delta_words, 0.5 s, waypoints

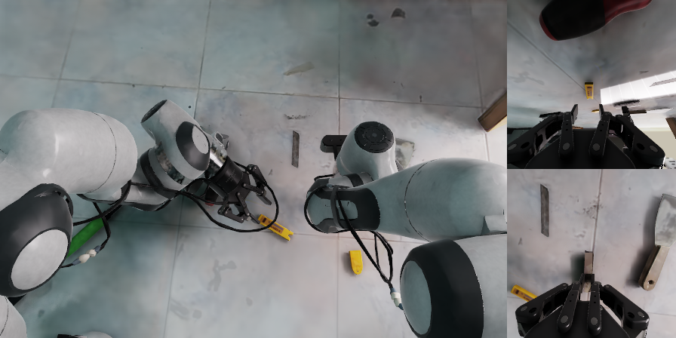R 211 1059 337, 0 100 1, 100 0 0, 18. L 18 1017 289, 60 70 -37, 52 1 85, 50. Camera 1090, 0 93 36, 100 0 0

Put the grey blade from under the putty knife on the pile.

R near 3 tipaway 0 close 1 L right 1 up 1 away 1 tipaway 0 close 1
